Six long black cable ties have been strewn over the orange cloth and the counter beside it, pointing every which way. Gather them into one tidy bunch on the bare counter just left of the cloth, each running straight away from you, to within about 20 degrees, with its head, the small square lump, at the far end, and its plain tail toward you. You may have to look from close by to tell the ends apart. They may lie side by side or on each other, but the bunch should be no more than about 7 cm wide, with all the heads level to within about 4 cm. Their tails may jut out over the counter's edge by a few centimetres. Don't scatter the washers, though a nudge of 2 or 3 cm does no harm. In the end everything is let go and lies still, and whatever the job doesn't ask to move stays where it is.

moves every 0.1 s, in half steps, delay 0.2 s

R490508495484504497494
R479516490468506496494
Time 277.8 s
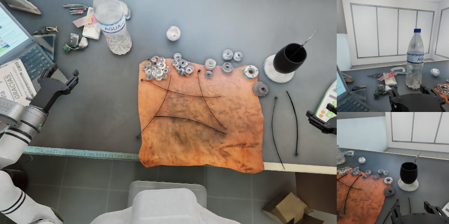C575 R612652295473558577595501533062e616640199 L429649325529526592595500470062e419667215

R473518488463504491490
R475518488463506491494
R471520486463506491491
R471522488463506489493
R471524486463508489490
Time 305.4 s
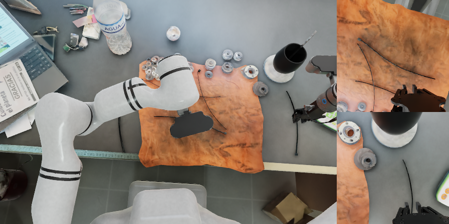C575 R612677292503599490600497498021e612603248 L513673304505598517404509474020e460602276

L569502509508490497500
L552502504506494498500
L544504503504496498506
L539504507504494498506
L532504504
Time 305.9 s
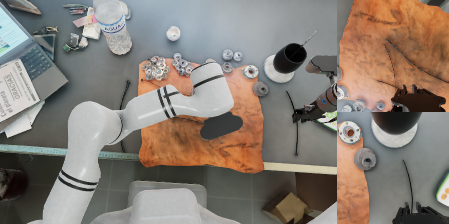C575 R612677292503599490600497498021e612603248 L528673306507597522406514467021e474601271

L524506502502496500500
L522506504502496498500
L520504503
L514506503502498500500
L514506503
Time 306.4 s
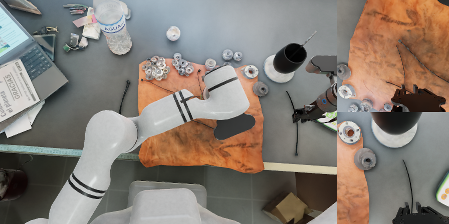C575 R612677292503599490600497498021e612603248 L535674307507597524408516464025e481601268

L514506501
L510510501502498498500
L506514500
L502514500
L500508502
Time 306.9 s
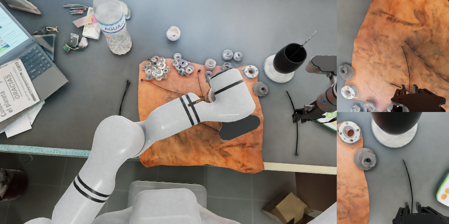C575 R612677292503599490600497498021e612603248 L538676308508596526409517463025e484601266

L500504502
hold
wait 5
L496508498500498500500
L492514499
L496520498500498500486
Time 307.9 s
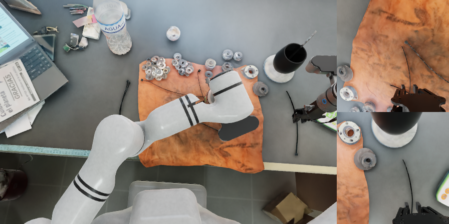C575 R612677292503599490600497498021e612603248 L538677308508596526409518462025e484603266

L500522500500498500486
L502518498500500500487
L500512496498500500494
L500506498500500500490
L502502500500500500493
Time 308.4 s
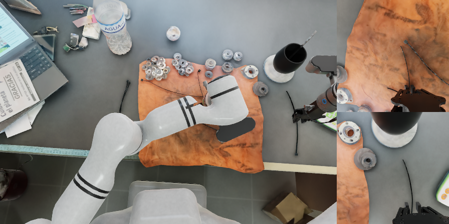C575 R612677292503599490600497498021e612603248 L537682308507596526410517461009e483605267

hold
hold
hold
L502484498
L502468498
